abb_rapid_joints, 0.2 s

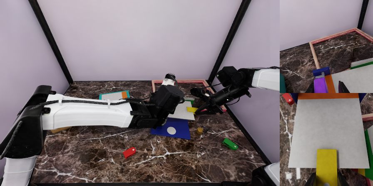R joints 11 88 65 -56 -38 -70, 288 -261 154, 8 64 -77, 99 -16 -3, 27. L joints -71 124 101 -3 -49 -15, 312 -108 227, 90 -30 -30, -34 -94 -8, 31. Camera -89 1 581, 76 1 -65, 0 -100 -1
T_ROB_R: MoveAbsJ [10.6,88.2,65.3,-55.9,-38.2,-70.0], vmax, fine, tool0;
T_ROB_R: g_MoveTo 27.5;
T_ROB_L: MoveAbsJ [-71.4,124.1,101.0,-3.3,-49.4,-15.0], vmax, fine, tool0;
T_ROB_L: g_MoveTo 31.2;

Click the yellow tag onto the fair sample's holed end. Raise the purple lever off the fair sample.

T_ROB_R: MoveAbsJ [4.7,87.6,65.2,-60.4,-40.0,-76.3], vmax, fine, tool0;
T_ROB_R: g_MoveTo 0.0;
T_ROB_L: MoveAbsJ [-71.9,119.7,94.0,1.1,-48.4,-18.3], vmax, fine, tool0;
T_ROB_L: g_MoveTo 45.0;
